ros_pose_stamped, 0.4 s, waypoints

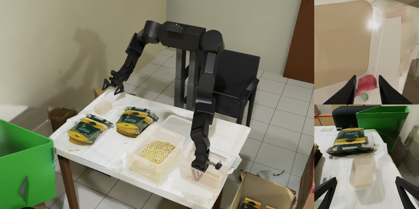R 240 -397 109, 95 -8 -32, -9 -100 0, 99. L 598 385 25, 38 8 -92, 92 3 38, 37. Camera 1718 748 1263, -73 -39 -56, -47 88 0
right_pose: {position: {x: 0.2400, y: -0.3968, z: 0.1088}, orientation: {x: 0.811, y: -0.035, z: 0.584, w: 0.025}}
right_gripper: {position: 0.0986}
left_pose: {position: {x: 0.5975, y: 0.3847, z: 0.0252}, orientation: {x: 0.678, y: 0.708, z: 0.164, w: 0.112}}
left_gripper: {position: 0.0374}

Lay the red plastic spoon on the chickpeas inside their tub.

right_pose: {position: {x: 0.2398, y: -0.3965, z: 0.1087}, orientation: {x: 0.810, y: -0.035, z: 0.584, w: 0.025}}
right_gripper: {position: 0.1000}
left_pose: {position: {x: 0.6024, y: 0.3725, z: 0.0266}, orientation: {x: 0.679, y: 0.707, z: 0.156, w: 0.122}}
left_gripper: {position: 0.0390}
